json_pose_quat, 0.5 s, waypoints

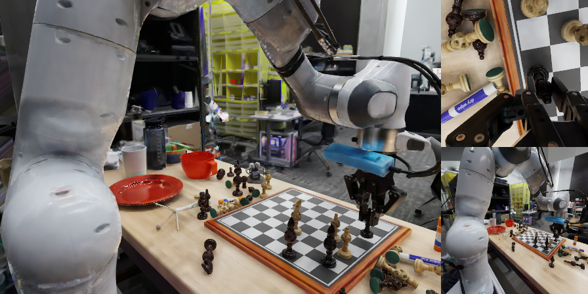R 578 -140 83, 0 1 -100, 21 98 1, 21. Camera -67 -381 409, 63 73 -25, 76 -66 -1
{"arm": {"position": [0.578, -0.140, 0.083], "rotation": [0.002, -0.108, -0.994, -0.003], "gripper": 0.021}}

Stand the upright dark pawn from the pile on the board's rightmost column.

{"arm": {"position": [0.586, -0.135, 0.076], "rotation": [0.004, -0.120, -0.993, 0.000], "gripper": 0.000}}
